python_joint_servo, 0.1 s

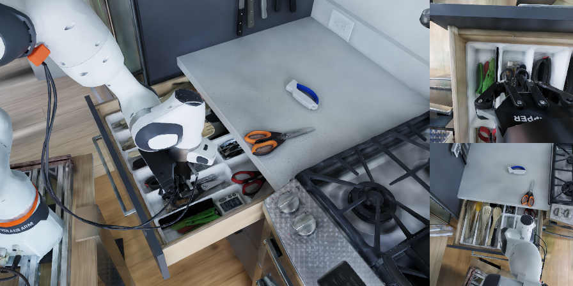R joints 2 10 3 -148 -7 149 -9, 391 31 -86, -17 -8 -98, -34 94 -2, 34. Camera 376 -559 798, 14 64 -75, 98 -21 0
arm.servo_j([0.039, 0.172, 0.061, -2.590, -0.115, 2.603, -0.151])
arm.gripper.move(0.034)

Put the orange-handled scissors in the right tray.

arm.servo_j([0.034, 0.149, 0.068, -2.584, -0.095, 2.571, -0.168])
